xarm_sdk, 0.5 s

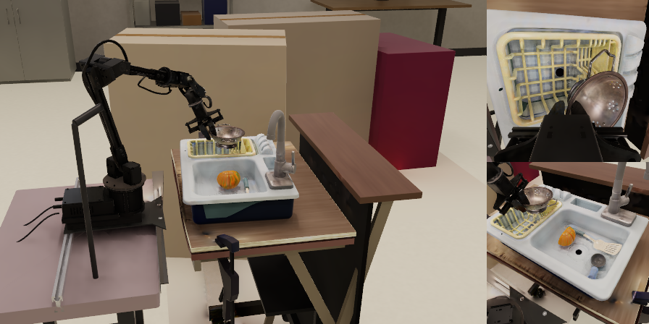R 237 119 140, 38 -8 -92, 92 -10 39, 7. Camera 29 -1182 641, 21 89 -41, 97 -22 0
arm.set_servo_cartesian([237.3, 118.9, 139.8, 157.1, 2.2, 83.1])
arm.set_gripper_position(117)

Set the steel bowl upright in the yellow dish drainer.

arm.set_servo_cartesian([211.4, 148.0, 116.9, 154.4, 2.0, 84.9])
arm.set_gripper_position(0)
